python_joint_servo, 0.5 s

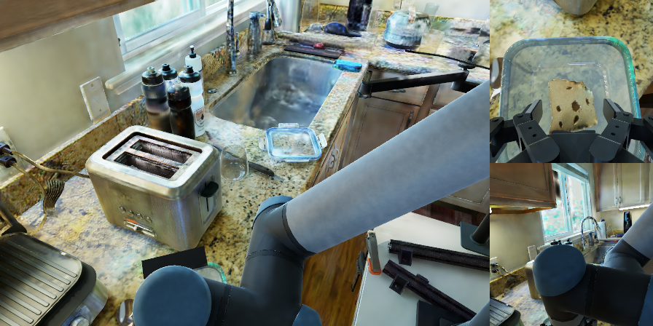R joints -166 -74 123 -150 -113 60, 490 163 58, 26 -33 -91, -75 -66 3, 75. Camera 279 372 628, 34 -70 -63, -90 -44 0
arm.servo_j([-2.894, -1.287, 2.145, -2.614, -1.972, 1.055])
arm.gripper.move(0.075)

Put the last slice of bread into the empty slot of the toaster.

arm.servo_j([-2.899, -1.254, 2.146, -2.642, -1.975, 1.057])
